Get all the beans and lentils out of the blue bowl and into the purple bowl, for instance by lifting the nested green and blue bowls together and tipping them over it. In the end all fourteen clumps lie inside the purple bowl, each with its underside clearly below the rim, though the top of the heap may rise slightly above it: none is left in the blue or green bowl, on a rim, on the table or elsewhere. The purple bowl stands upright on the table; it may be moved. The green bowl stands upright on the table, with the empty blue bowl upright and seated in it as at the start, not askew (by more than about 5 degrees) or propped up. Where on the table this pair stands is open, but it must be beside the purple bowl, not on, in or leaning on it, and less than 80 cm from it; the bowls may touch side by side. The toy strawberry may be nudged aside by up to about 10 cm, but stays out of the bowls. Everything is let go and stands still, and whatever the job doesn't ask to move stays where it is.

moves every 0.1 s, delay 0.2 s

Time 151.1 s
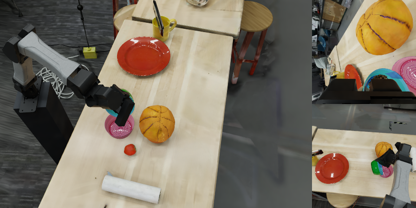C556 R478715409565563542458576450003

R500486492520499498498
R500486492520499498498
R499487491520499499498
R500487490519499498498
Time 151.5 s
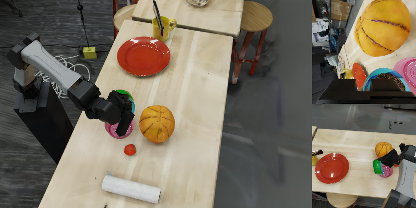C556 R478713405565554553459584464003

R499487490519499498498
R498488490520499499498
R498489489520499499498
R498490489519500499498
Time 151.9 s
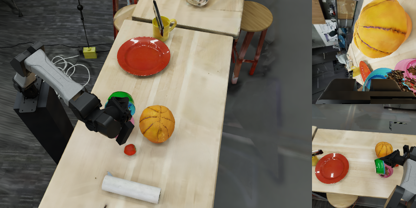C556 R478712402566544561461589478003

R498491493515500500498
R498491494514500500498
R500492493513499499498
R500493491513500499498
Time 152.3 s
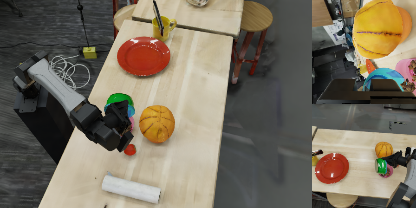C556 R478711398566535566461592491003

R499496489514500500498
R497497489514500500498
R498496492511500499498
R498496496507500499498
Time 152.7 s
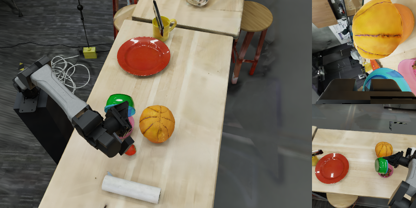C556 R478711396566527570461592501003

R498494499504500499498
R499495499503500499498
R499496499
R499497499
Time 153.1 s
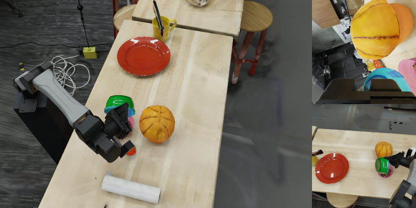C556 R478710395567523571461592507003

R499498499
R499499498
hold
hold
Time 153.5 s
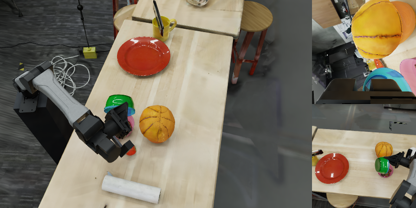C556 R478710395567521571462592508003

hold
hold
hold
hold
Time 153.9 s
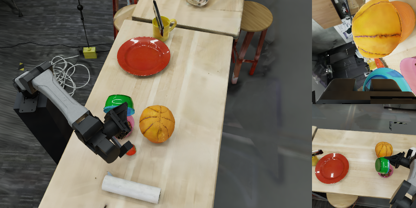C556 R478709395567521571462592509003

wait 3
R501499503496500501498
R501498506492500501498
R501497512484500501498
R501495516476500501498
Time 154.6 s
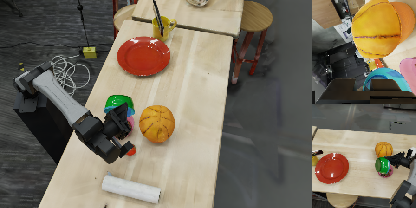C556 R478710394567521571462592509003

R502491522470500500498
R505487524466499499498
R506489524465500498498
R506495521466501499498
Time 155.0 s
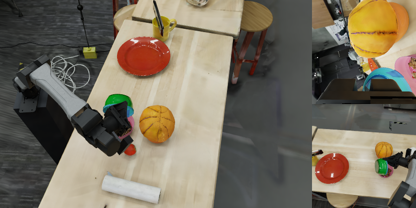C556 R477711399565534568458591494003

R505501520466503500498
R506503518466503499498
R506501518466504499498
R508498517466504497498
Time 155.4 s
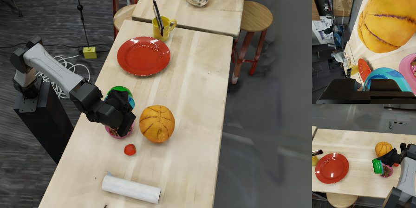C556 R477710408562553558458585467003

R508497516466504497498
R508497515466505496498
R508498514466505496498
R508499513466505496498
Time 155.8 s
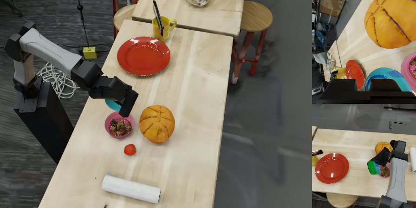C556 R478712417559568543458571444003

R509500512466505495498
R509501510466506495498
R508502508466506494498
R509501507466506493498
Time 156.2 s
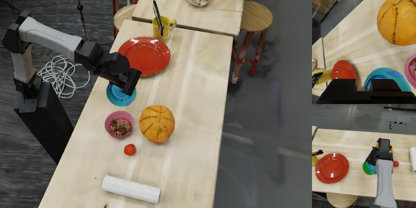C556 R478715427557579523459552425003

R509502505466505492498
R509502503466505492498
R509503501466505491498
R510505500466505491498
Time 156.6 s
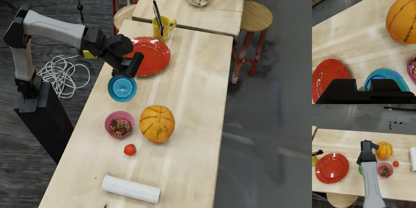C556 R479722435555583502460528413003

R510510498466505491498
R510516497467504492498
R510524494469505493498
R508528492473505495498
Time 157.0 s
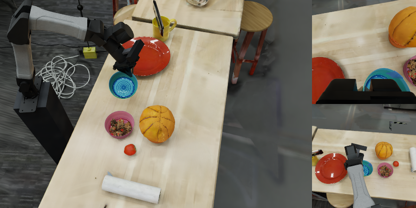C556 R479726440558579479463503407003

R507524491477505494498
R508512491482504493498
R508506492487503492498
R508503493491503492498
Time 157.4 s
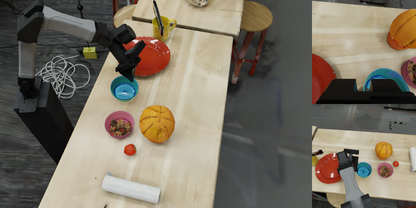C556 R479737441556573462463481409003

R506505494494502493498
R504507496494502494498
R503508497495502495498
R503505497495502495498
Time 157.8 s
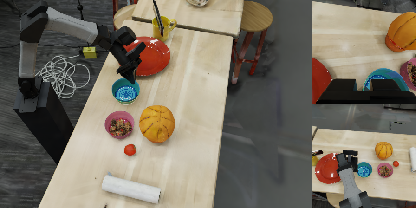C556 R480739440558569457461477411003

R503505498496501495498
R503505498496501495498
R502505498496501496498
R501504498496501496498
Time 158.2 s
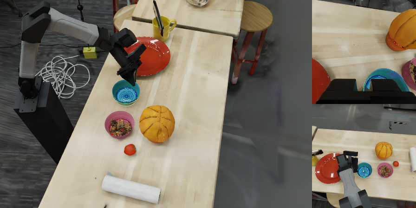C556 R481741440558569457461477411003

R500503498496501497498
R500503499496501497498
R500503499497501497498
R500503499497501497498
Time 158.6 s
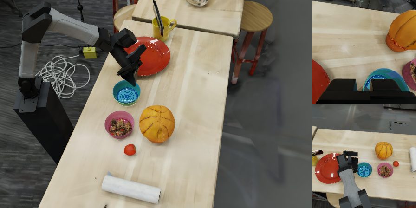C556 R481742439559568456461477411003

R499503499497501498498
R499502498
R500501498
R499501498
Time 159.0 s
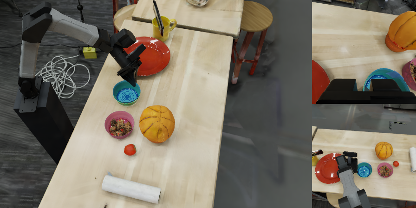C556 R481742440560565454460476412003

hold
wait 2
R499501499500500500524
R499501499500500501524
R499501500500500501520
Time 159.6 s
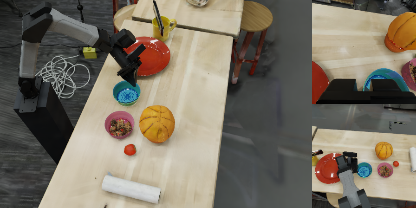C556 R482742439561565454459475412004

hold
R501497500
R501497500
R501497500
